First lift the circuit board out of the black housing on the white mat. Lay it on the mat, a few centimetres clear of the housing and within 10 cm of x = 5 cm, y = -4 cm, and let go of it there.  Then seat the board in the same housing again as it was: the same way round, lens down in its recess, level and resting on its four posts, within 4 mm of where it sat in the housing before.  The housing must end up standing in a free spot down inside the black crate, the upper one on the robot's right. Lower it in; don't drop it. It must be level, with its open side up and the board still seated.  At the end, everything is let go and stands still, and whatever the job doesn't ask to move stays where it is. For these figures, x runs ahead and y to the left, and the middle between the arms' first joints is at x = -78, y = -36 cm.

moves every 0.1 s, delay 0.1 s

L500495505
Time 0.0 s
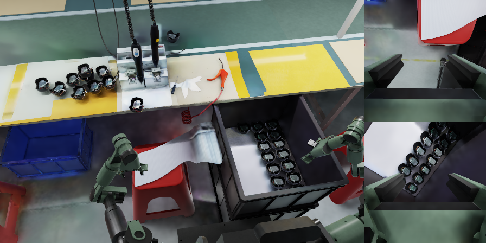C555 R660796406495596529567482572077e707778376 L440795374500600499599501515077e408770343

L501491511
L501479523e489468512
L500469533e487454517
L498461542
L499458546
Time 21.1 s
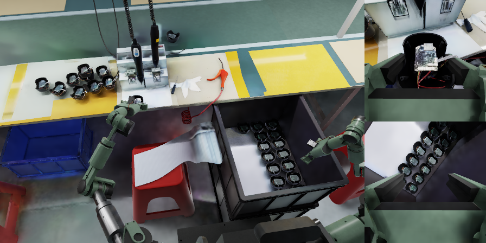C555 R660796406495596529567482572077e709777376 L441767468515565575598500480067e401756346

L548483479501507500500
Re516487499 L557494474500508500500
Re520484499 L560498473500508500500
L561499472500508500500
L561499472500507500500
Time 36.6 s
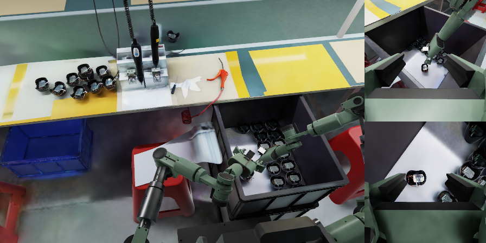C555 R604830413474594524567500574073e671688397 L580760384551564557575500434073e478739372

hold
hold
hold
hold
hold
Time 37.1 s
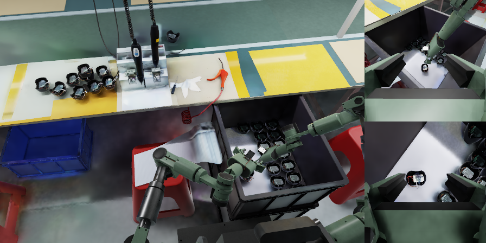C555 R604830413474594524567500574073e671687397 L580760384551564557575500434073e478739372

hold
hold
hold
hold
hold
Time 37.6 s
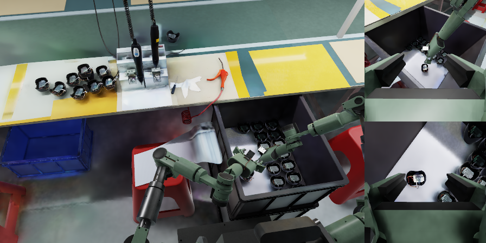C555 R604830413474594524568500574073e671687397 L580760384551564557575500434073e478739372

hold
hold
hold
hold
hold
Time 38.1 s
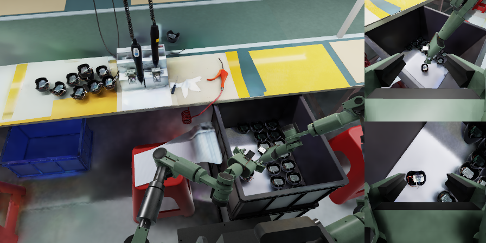C555 R604830413474594524568500574073e671687397 L580760384551564557575500434073e478739372

done
